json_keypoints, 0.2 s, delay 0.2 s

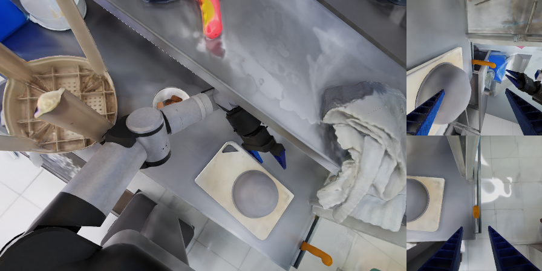R 240 -458 211, 50 0 -87, 0 -100 0, 44. L 428 -128 140, -16 -93 -34, -2 -34 94, 101. Camera 213 147 760, 24 -5 -97, 56 -81 18
{"right": {"points": [180.3, -458.3, 315.1, 239.9, -426.1, 211.0, 239.9, -490.2, 210.9]}, "left": {"points": [447.8, -16.9, 180.9, 427.0, -148.7, 197.3, 429.5, -107.5, 83.3]}}

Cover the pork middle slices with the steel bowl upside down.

{"done": true}
